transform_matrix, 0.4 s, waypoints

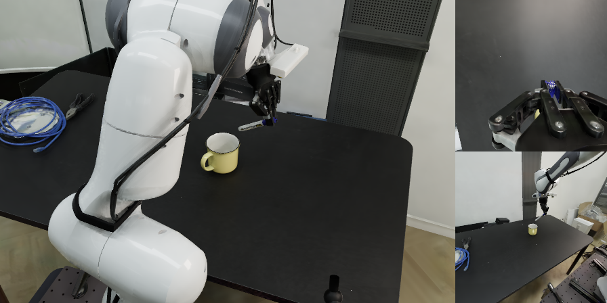R 618 -76 198, -7 -29 -95, -98 21 1, 17. Camera -364 -272 922, 73 24 -64, 31 -95 0
matrix: -0.200 -0.977 -0.072 0.618 -0.932 0.213 -0.292 -0.076 0.301 0.009 -0.954 0.198; gripper: 0.017

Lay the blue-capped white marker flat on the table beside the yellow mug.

matrix: -0.208 -0.978 0.023 0.626 -0.969 0.209 0.130 -0.154 -0.132 0.005 -0.991 0.104; gripper: 0.000
